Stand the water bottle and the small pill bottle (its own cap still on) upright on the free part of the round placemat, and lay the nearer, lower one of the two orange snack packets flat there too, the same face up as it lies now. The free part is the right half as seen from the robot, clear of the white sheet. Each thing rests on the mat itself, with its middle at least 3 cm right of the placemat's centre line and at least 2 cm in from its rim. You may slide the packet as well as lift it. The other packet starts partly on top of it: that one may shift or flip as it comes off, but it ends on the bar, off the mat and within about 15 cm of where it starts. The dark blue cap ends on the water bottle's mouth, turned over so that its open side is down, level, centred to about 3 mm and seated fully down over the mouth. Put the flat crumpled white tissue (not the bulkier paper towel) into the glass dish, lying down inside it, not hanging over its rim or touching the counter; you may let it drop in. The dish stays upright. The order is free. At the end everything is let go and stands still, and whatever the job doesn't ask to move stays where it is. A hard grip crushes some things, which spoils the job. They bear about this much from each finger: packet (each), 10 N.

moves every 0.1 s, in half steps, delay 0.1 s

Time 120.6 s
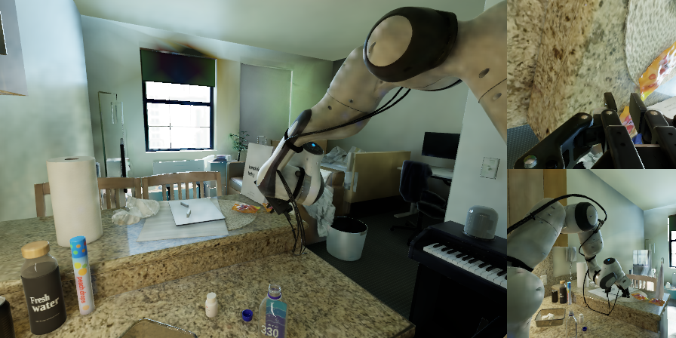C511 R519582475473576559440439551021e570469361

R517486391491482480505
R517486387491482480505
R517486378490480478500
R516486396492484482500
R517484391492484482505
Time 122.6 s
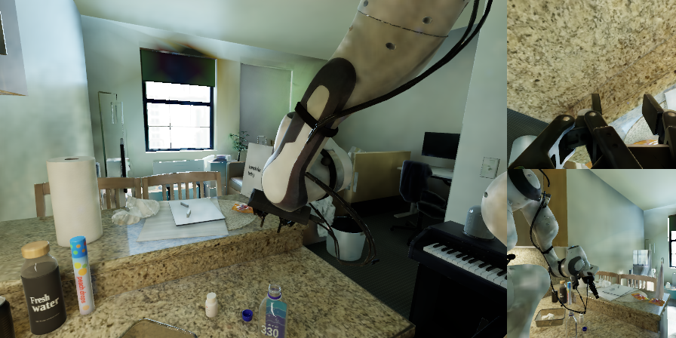C511 R514574414487589543404477519046e566450308

R519516406491490484505
R523514406491488480505
R524512399490486478500e529500423
R523510419492490482500
R524510419494488481500
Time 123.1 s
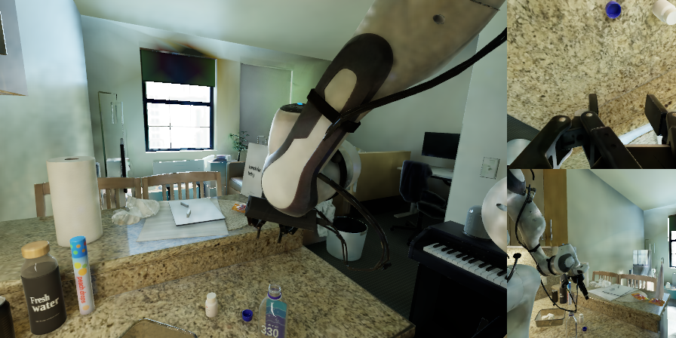C511 R512574397491592538401486509051e571449296

R527512415494488481500
R527514415494488481500
R528522417493490484505
R530530427493494485505
R533534437495496489500
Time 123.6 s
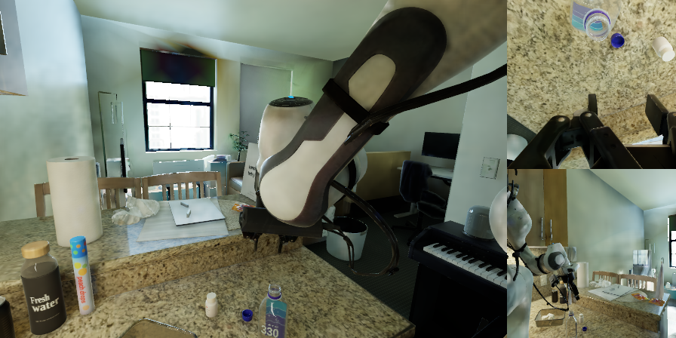C511 R510574383496593536400495500054e574451284

R533530456494500492500
R532534464495502494500
R532536468494504496500
R529538467494506496500
R525536469495506498500
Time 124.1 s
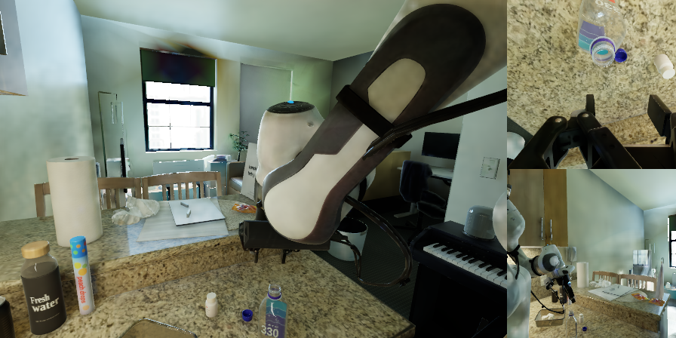C511 R511576376498593536400499496056e576452280

R523532472495506498500
R523532474496508500500
R522532475497508499500
R523532474497508499500e498502496
R521528479498508501500
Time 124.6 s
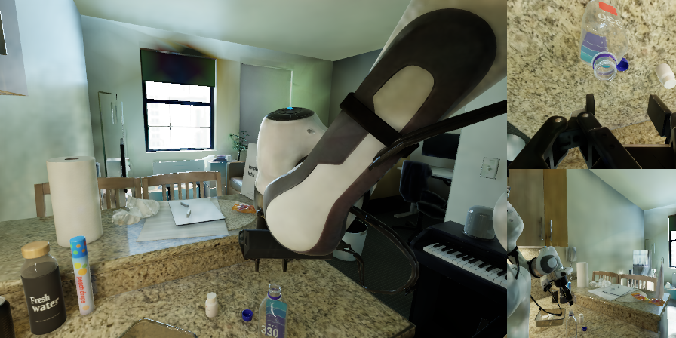C511 R512579373499594535400500496056e576452279

R523524487498508501500
R524520491498508501500
R524518494498508501500
R524518494498508501500
R524518494497508499500
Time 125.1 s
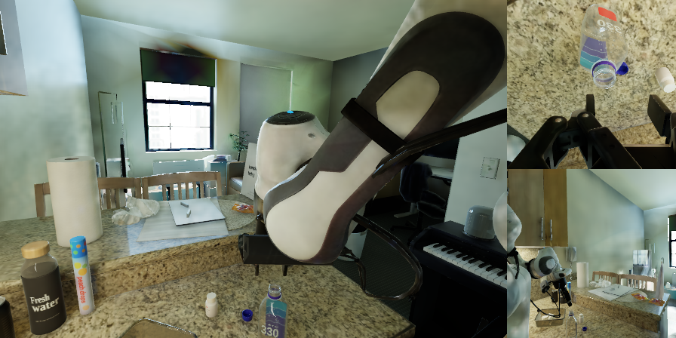C511 R512580372499594535400500497056e575453278

R519516494497506499500
R511512495
R505506496
R498504496
R497502497
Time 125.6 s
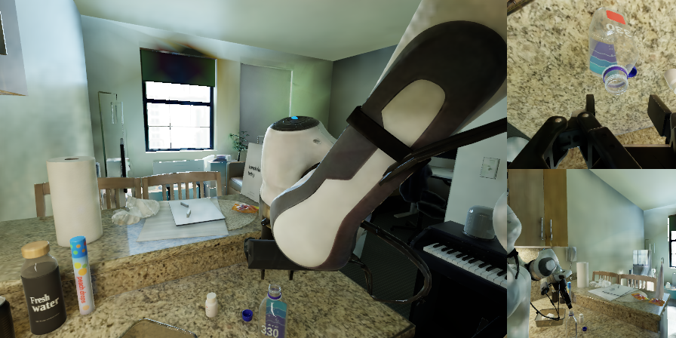C511 R515582371500594535400500500056e575453278

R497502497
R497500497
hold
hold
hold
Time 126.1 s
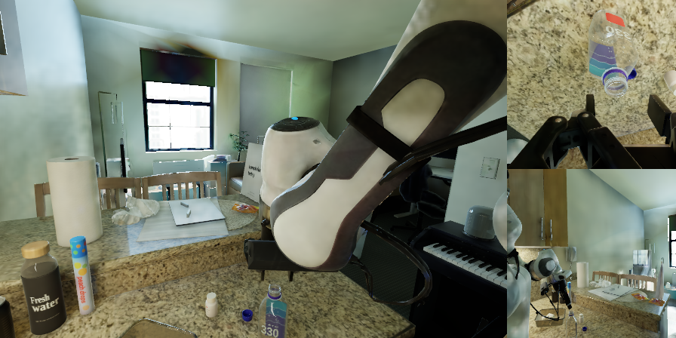C511 R515582371500594534400500500056e575452279

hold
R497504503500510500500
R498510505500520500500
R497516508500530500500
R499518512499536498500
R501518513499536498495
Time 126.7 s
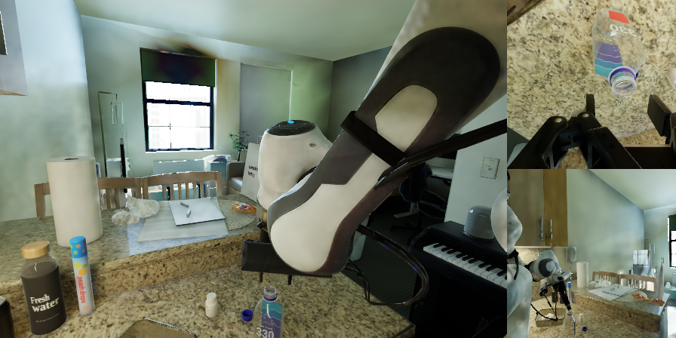C511 R514584370501594534400498509056e573453279

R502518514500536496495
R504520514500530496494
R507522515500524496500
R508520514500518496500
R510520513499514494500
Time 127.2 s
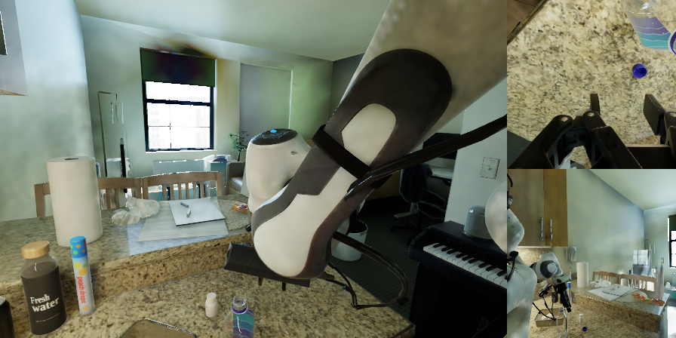C511 R513588372506594533403497526048e567455280

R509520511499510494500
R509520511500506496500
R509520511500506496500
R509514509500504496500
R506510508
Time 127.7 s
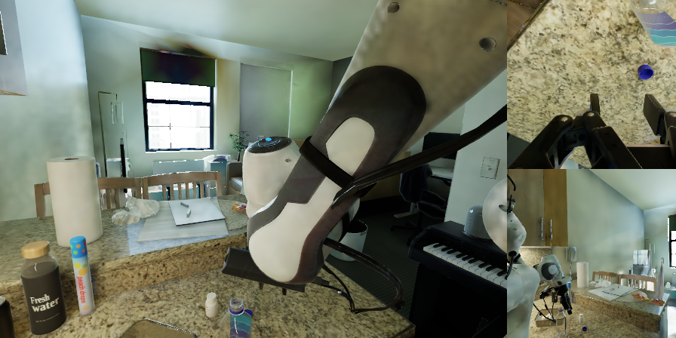C511 R514591373508594532404499529048e564456282

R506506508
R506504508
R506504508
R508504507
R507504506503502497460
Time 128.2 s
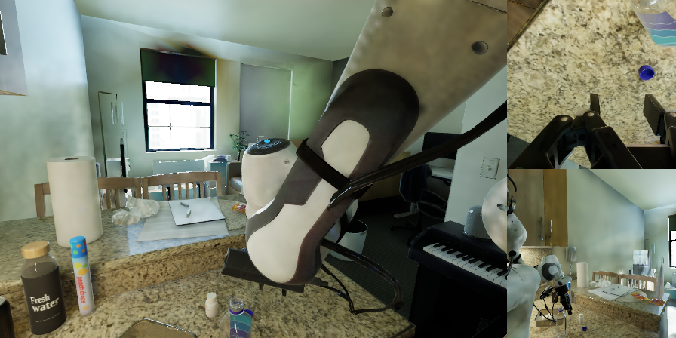C511 R514591373509595531404499530048e563457282

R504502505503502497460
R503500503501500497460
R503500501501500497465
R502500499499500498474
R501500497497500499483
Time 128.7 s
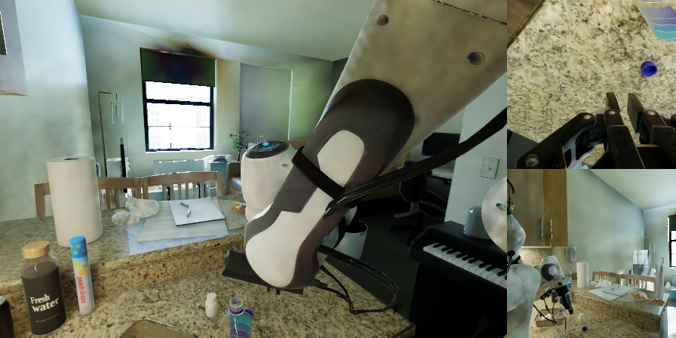C511 R515592374510594533405500530013e562458281

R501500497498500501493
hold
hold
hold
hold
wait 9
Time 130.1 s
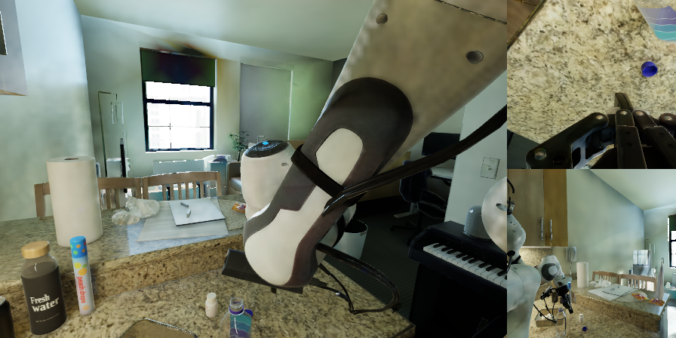C511 R514592374510594533405500531000e562458281

hold
hold
hold
hold
R495476498500500500517
R489454494500500500517
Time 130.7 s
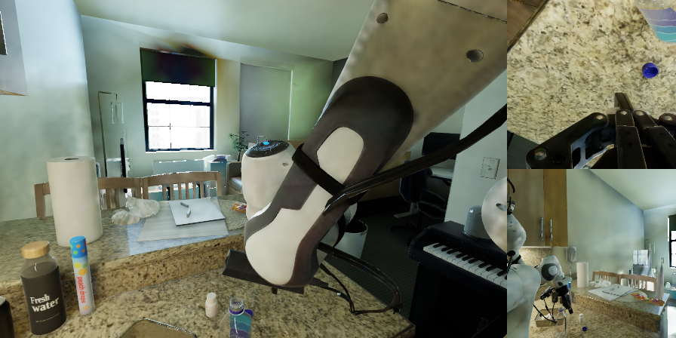C511 R515592374510594532405500530002e563457281

R475442483500500500531
R462440474501500497522
R445458466503498497521
R435474464505500496512
R451484479506504495505
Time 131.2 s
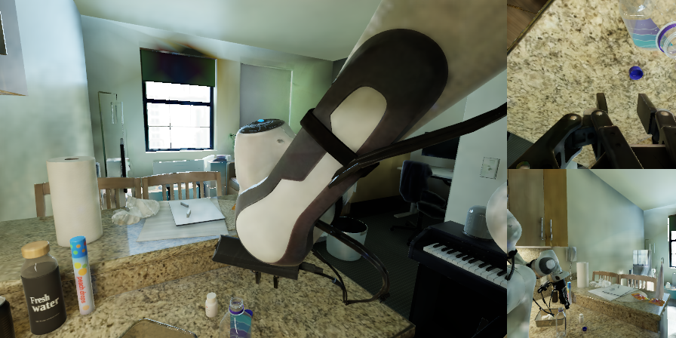C511 R509584369507595530404498528039e568456277

R453492479506506495507
R456496480506506495507
R456498480506506495505
R460498485506508495500
R465500490506508495500
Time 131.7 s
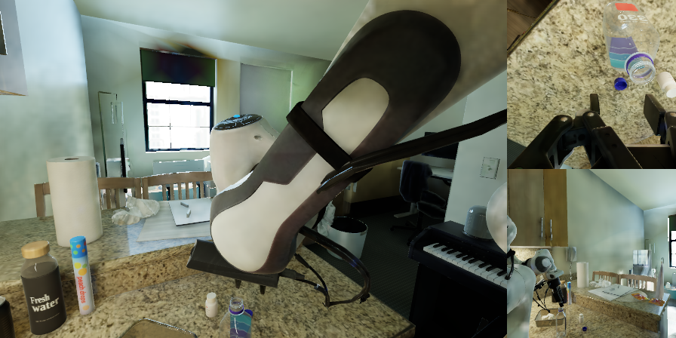C511 R501583363507595530404499527049e567458275

R469500494506508495500
R474500496505508496500
R479500498505508496500
R482500499505508496507
R481502498505508496507
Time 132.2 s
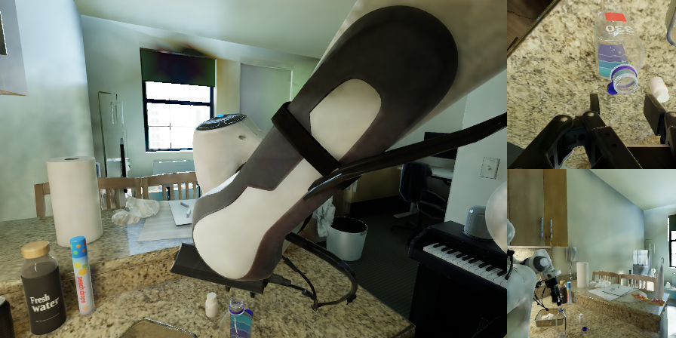C511 R496583361507595531404499527049e566459274

R479502497505508496505
R481502498505508496500
R487502500505508496500
R493502503505508496500
R495504504505508496500
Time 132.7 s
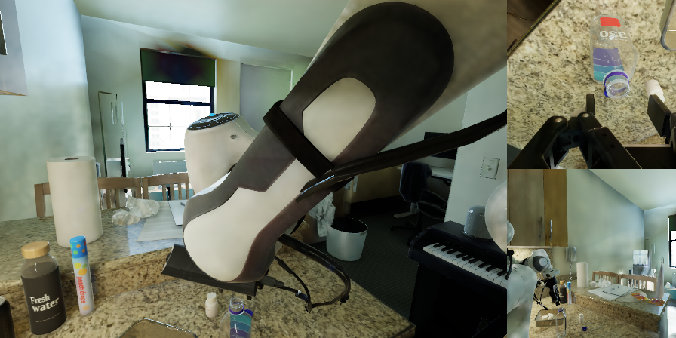C511 R494583359507595531404499527056e565460273

R495504504505508496500
R495504504505508496500
R494502505505506496500
R496500506505504498500
R498498505
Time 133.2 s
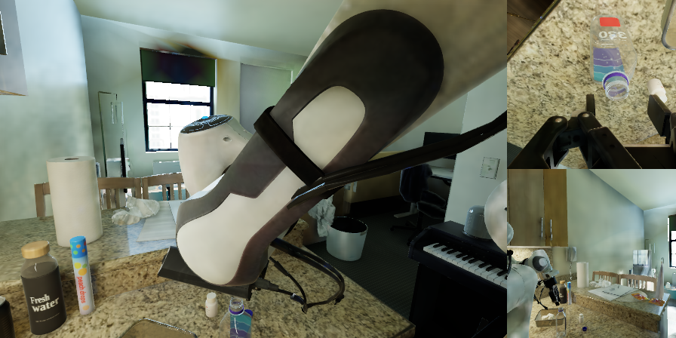C511 R493584359509595531404500530056e564461273

hold
hold
hold
hold
hold
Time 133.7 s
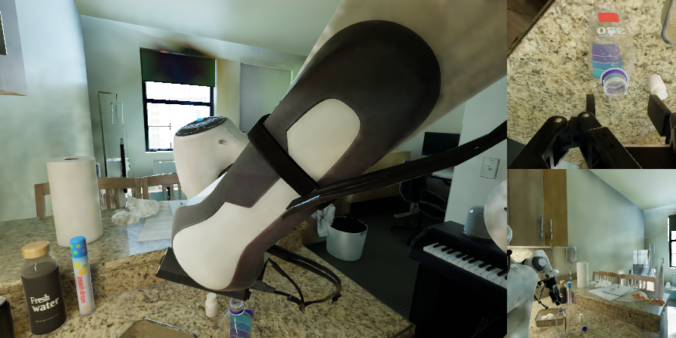C511 R493583360510594533405500530056e563462271

R503514501
R504524505
R503528507
R501528511499500503493
R498526510499498503493
R495524509500498504495
R494518507
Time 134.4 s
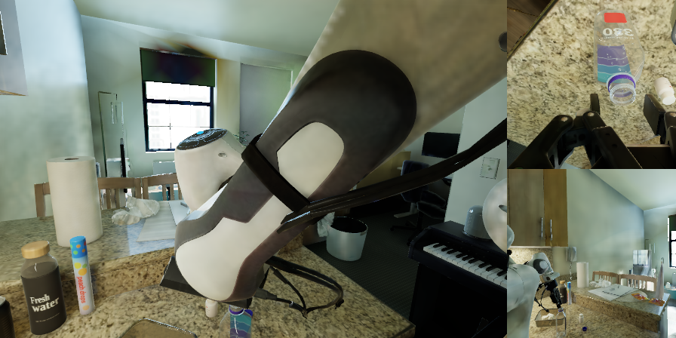C511 R495588361512594533405502531048e560463273

R494518505
R494518507
R494520507
R494516507
R495510504
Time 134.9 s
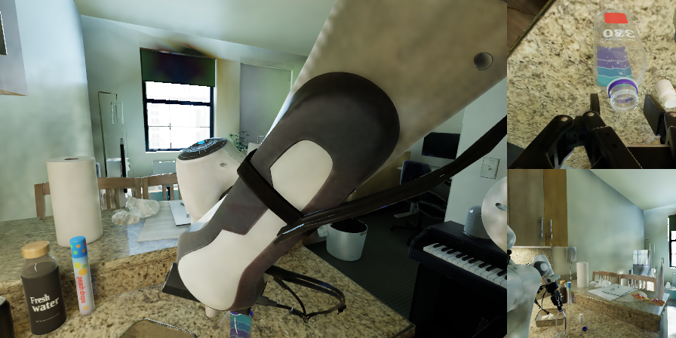C511 R495591362512594533405502531048e558464274

R495506502
R494504501
R494504501
R494504501
R496504502499498503460
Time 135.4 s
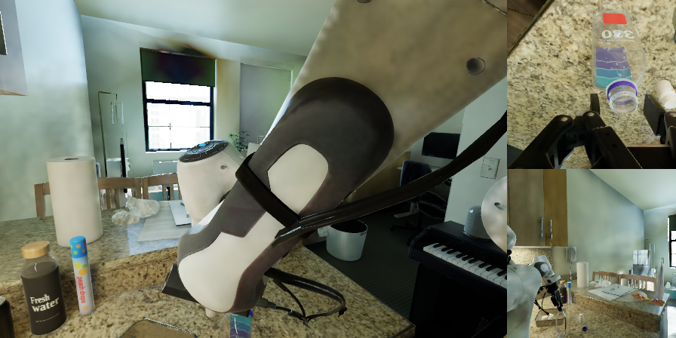C511 R495591362511594533405501531048e557464274

R501502502498498501460
R502502504500498500460
R503502503500498500464
R503502501500498500474
R504502500500498500478
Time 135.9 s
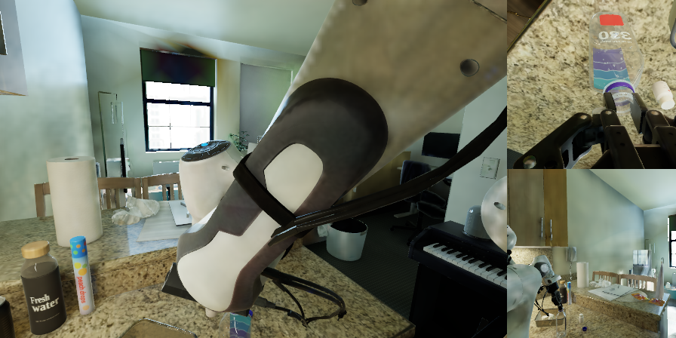C511 R494592363510594532405500531022e557464274

R504502500500500500478
R504502498500500500478
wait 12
R503482497
R503462497
R504442498
R502426499
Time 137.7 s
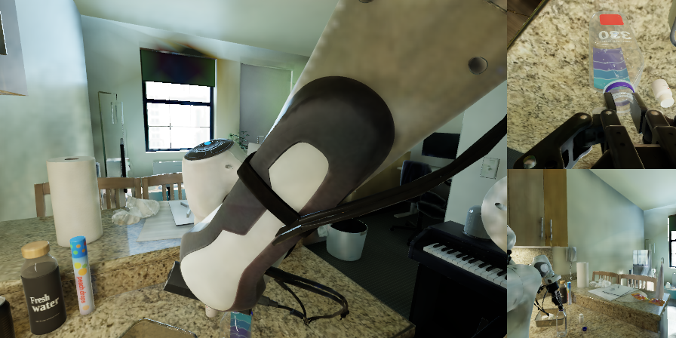C511 R494590363509594533405499530022e559464274

R512416521503504503490
R524414542505508506490
R535424563509512509490
R541434571509512511490
R537446567511512510490
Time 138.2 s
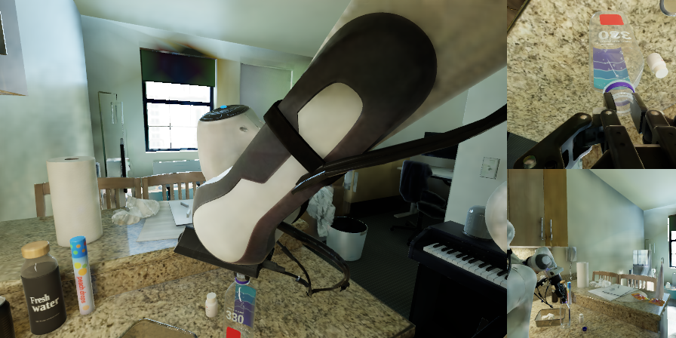C511 R498578369507593536406493535022e565461271

R534446570515510513490
R530444572516510515490
R526446567515510513490
R528444571516510515490
R527440573517512514490
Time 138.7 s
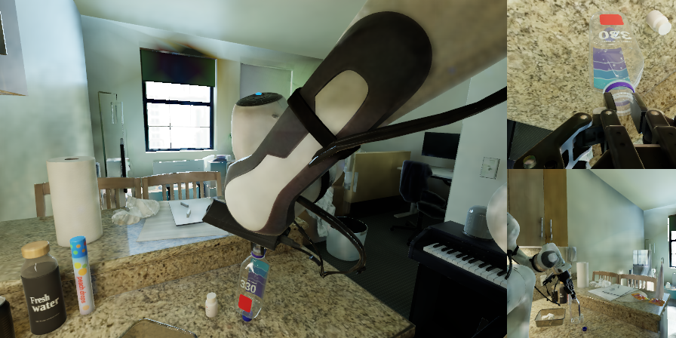C511 R506571382503591541411484542022e567459272

R523442571517510514490
R524442572518510516490
R525440579518512516490
R526444576516512515490
R527444582516512517490
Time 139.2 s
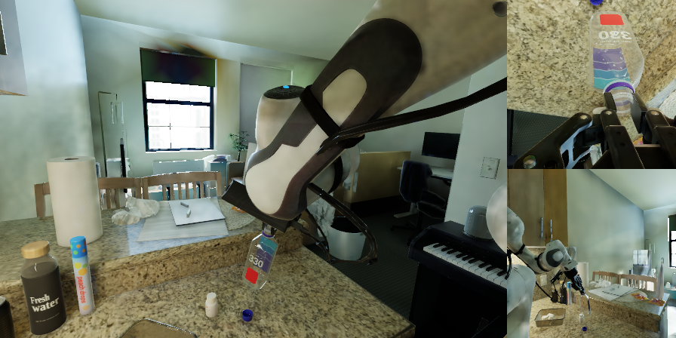C511 R513564395499587549416472547022e567458273

R525446588516512517490
R522452582516512517490
R521458585515512518490
R518462588515512518490
R514466584513510518490
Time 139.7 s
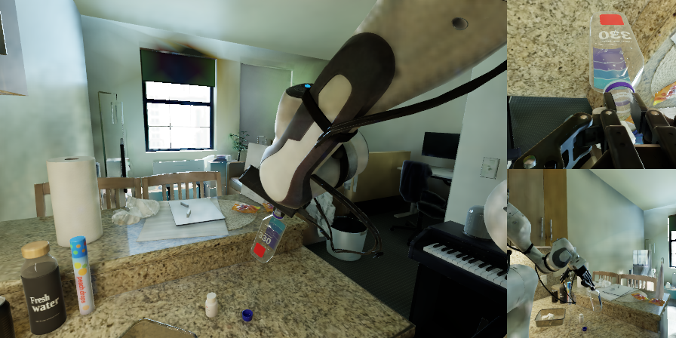C511 R520558409496581558423461551022e565458278

R511472587513510518490
R509476593514510520490
R505478588514510520490
R503480593512510521490
R498480597513512523490
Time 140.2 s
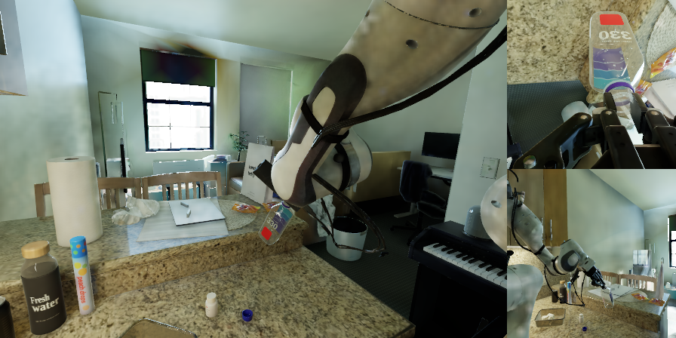C511 R528556424495575566431450552022e561456289

R494480593513510523490
R495482599513512523490
R495484601513512525490
R493484596511512524490
R497486600513512523490
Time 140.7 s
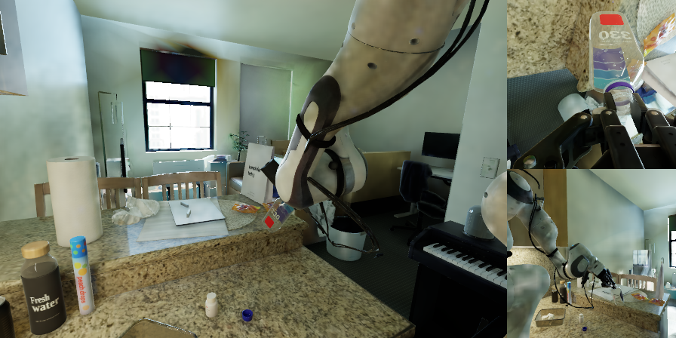C511 R533557439494569572440440553022e558455305

R498484602513512525490
R497484596513510523490
R502486600513510523490
R503486602513512523490
R502488596512512521490
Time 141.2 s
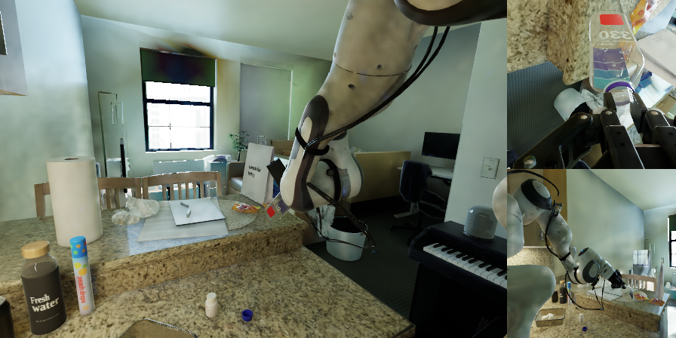C511 R537557454493562578451430552022e556457322

R505490599513512518490
R506496605515512518490
R505502599514512516490
R510508603516512515490
R509510608516514515490
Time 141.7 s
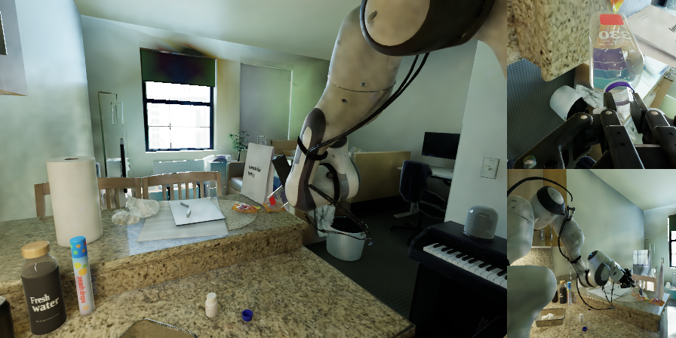C511 R541556469493555583463421549022e556461335

R507512602514512516490
R507514607514512516490
R507516611514512516490
R504514601513510514490
R496520597511506510490
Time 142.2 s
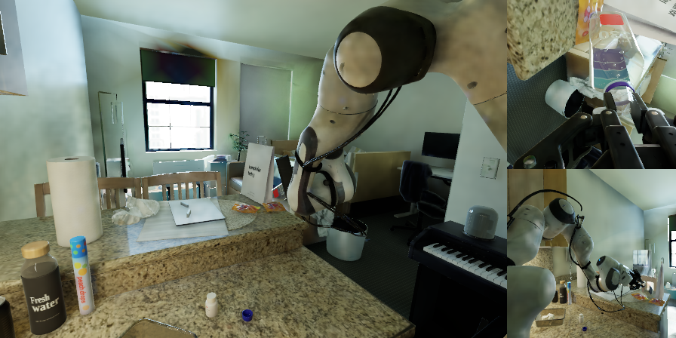C511 R546557485496548588475415546022e553470347

R488524589509504509490
R482524581508502507490
R481520564505502506490
R478520554504500505490
R475520547
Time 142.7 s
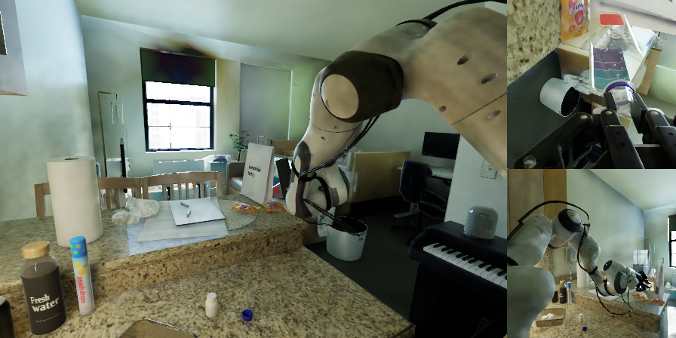C511 R547560496497544590480412543022e551478355

R476522544
R477520541
R480520538
R482520537
R483520534
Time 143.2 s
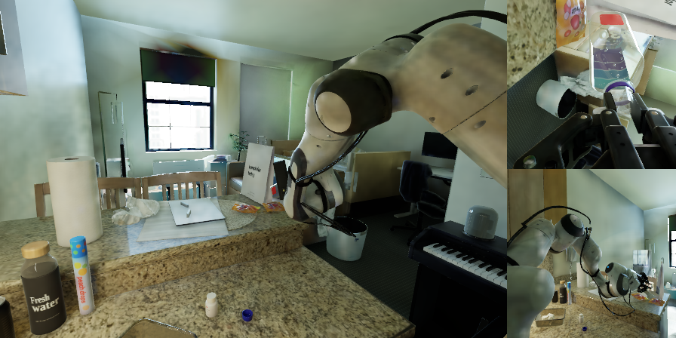C511 R545562500497542591480411541022e550483357

R483522534
R485520531
R486518526
R488514521
R489514518
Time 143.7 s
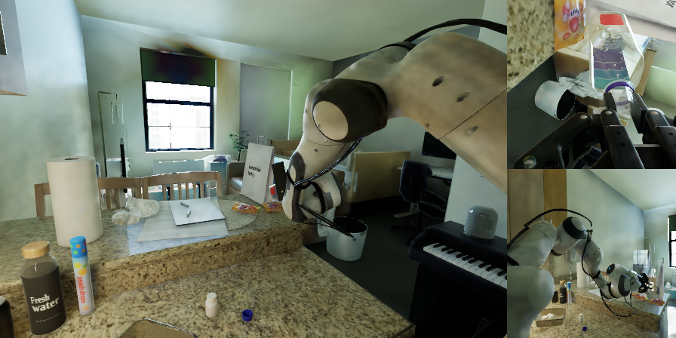C511 R544563503497542591480411540022e549486359

R489512518
R490512518
R491510515
R493508510
R496506506
